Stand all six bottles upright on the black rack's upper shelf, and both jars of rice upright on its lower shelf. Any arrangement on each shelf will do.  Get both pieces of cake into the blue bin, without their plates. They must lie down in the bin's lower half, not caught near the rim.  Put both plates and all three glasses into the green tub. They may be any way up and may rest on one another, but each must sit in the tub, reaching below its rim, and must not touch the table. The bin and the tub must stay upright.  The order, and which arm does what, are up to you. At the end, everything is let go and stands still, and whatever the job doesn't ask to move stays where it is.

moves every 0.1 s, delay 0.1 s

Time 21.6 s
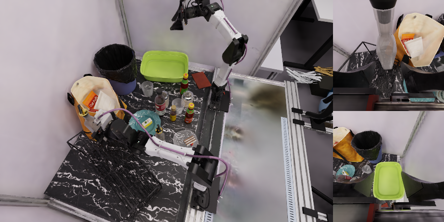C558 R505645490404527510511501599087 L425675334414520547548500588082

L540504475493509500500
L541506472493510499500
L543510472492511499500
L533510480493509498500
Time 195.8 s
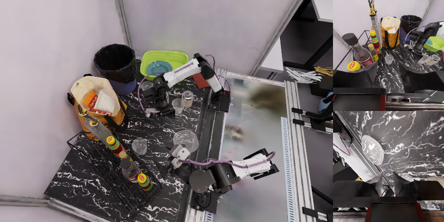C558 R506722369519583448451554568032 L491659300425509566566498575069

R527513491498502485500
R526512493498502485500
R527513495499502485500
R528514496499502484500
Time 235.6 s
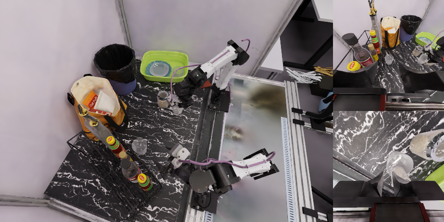C558 R524723391467593487453496588028 L491659300425509566566498575069

R493512499
R494511500
R495511500
R495511500
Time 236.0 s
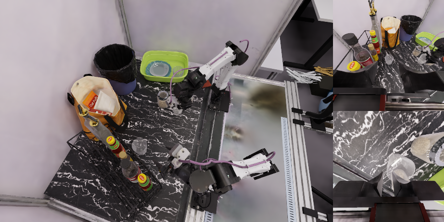C558 R523726391466593486453496588028 L491659300425509566566498575069

R495511501
R496508501
R497505501
R497503502
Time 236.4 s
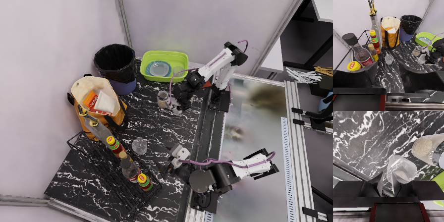C558 R522728390466593486453496588028 L491659300425509566566498575069

R498503502
R498503502
R498503502
R499503502
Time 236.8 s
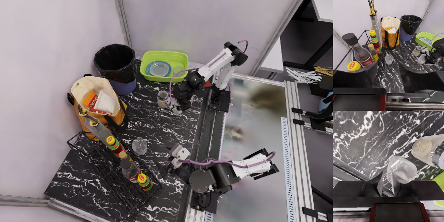C558 R522728390466593486453496588028 L491659300425509566566498575069

R499502501
hold
hold
hold
hold
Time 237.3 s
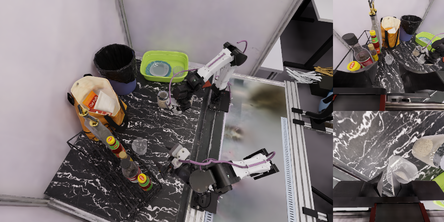C558 R522729391466593486453496588028 L491659300425509566566498575069

hold
hold
R500499500500500500472
R500499500500500501472
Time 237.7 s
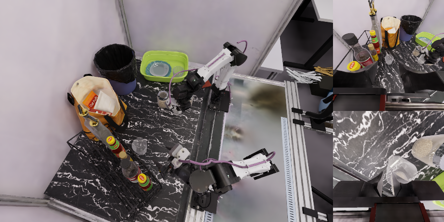C558 R522729391466593487452496588018 L491659300425509566566498575069

R500499500500500501482
hold
R502500500500501500495
R501500500500501500495
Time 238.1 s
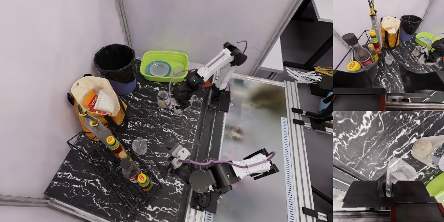C558 R521729391466593486452495588006 L491659300425509566566498575069

R501494500
R500488499
R500477499
R499466499
R497454498498501501495
R496447497496500503495
R498441498492500504495
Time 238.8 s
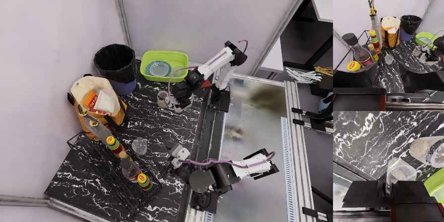C558 R520720390466593486452496588006 L491659300425509566566498575069

R499438499489499506495
R499436502488498506495
R499435503487497507495
R499443507490496505495
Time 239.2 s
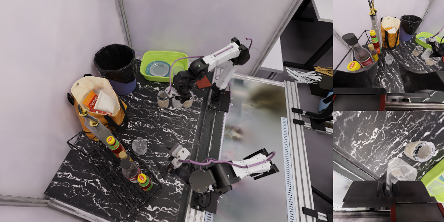C558 R519704391460589477453502588006 L491659300425509566566498575069

R500453512492496504495
R503469509495496502495
R504481504497495501495
R505486499498495501495
